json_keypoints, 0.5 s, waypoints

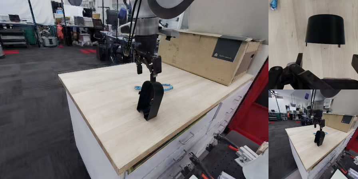R 459 223 192, -2 -17 -98, -99 10 0, 88. Camera 108 563 397, 68 -55 -48, -59 -80 9
{"arm": {"points": [461.5, 243.4, 309.9, 512.5, 217.3, 191.4, 405.2, 228.3, 191.9]}}

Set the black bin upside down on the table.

{"arm": {"points": [442.3, 70.4, 304.3, 500.6, 107.0, 192.0, 392.6, 118.6, 192.2]}}
